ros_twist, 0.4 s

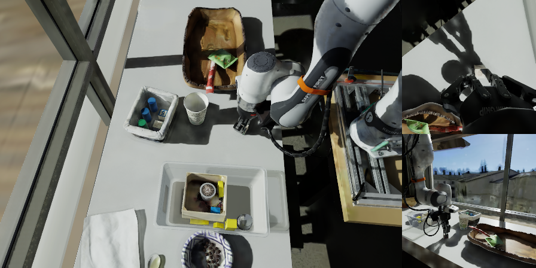R 440 -6 28, 0 0 -100, 51 86 0, 36. Camera 560 485 904, 3 -46 -89, -100 -7 0

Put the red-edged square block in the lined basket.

twist: {linear: {x: 0.000, y: 0.000, z: 0.000}, angular: {x: 0.00, y: 0.00, z: 0.00}}
gripper: {position: 0.000}
